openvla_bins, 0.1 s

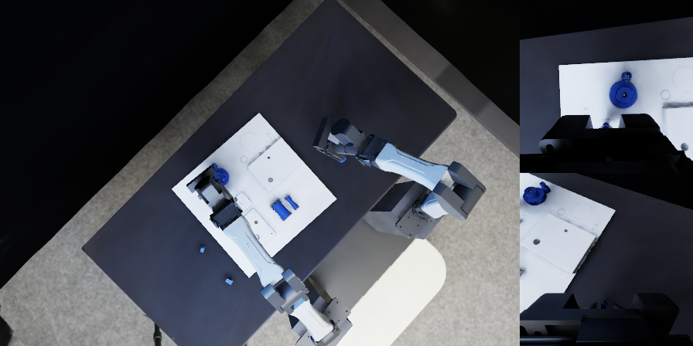R 227 -84 1408, -52 -12 84, 35 -93 8, 32. L -119 91 1387, -24 -22 95, 78 -63 5, 10. Camera 1428, 0 -8 -100

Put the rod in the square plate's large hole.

128 128 128 128 128 128 39 128 127 126 128 127 128 0
